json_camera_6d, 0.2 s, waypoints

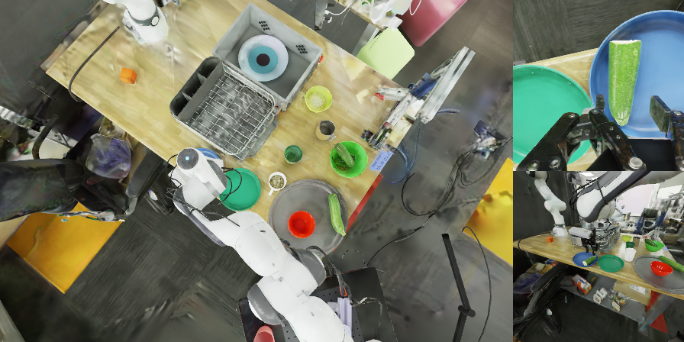R -205 17 1263, 0 17 99, -67 -73 13, 54. Camera 1328, 0 -16 -99
{"arm": {"position": [-0.205, 0.017, 1.263], "rotation": [-0.745, 0.657, -0.112, -0.667, -0.735, 0.126], "gripper": 0.054}}

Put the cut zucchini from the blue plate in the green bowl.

{"arm": {"position": [-0.210, 0.014, 1.294], "rotation": [-0.739, 0.666, -0.108, -0.674, -0.729, 0.115], "gripper": 0.055}}
